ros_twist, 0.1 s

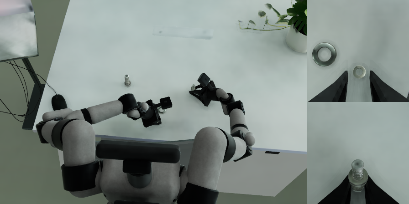R 554 -174 12, 39 80 -46, 90 -44 0, 17. L 393 -25 25, 15 -46 -87, -95 -32 1, 30. Camera -279 -49 1297, 51 3 -86, 6 -100 0

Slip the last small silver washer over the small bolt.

right_twist: {linear: {x: 0.000, y: 0.000, z: 0.000}, angular: {x: 0.00, y: 0.00, z: 0.00}}
right_gripper: {position: 0.000}
left_twist: {linear: {x: 0.000, y: 0.000, z: 0.000}, angular: {x: 0.00, y: 0.00, z: 0.00}}
left_gripper: {position: 0.031}
